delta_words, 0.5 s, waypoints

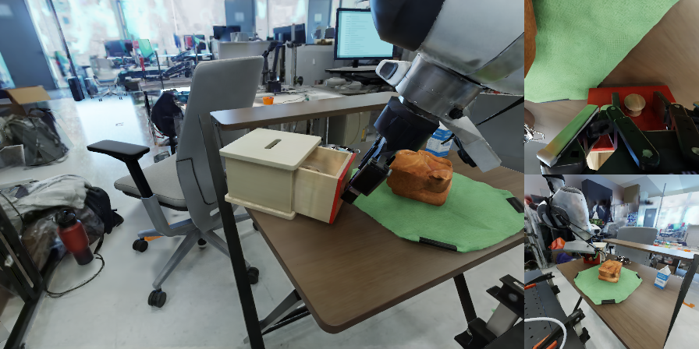R 153 232 386, -37 91 19, -47 -1 -88, 45. Camera 281, -1 46 89, 100 2 0

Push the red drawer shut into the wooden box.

R left 45 up 6 away 27 tipaway 2 tipleft 2 close 1
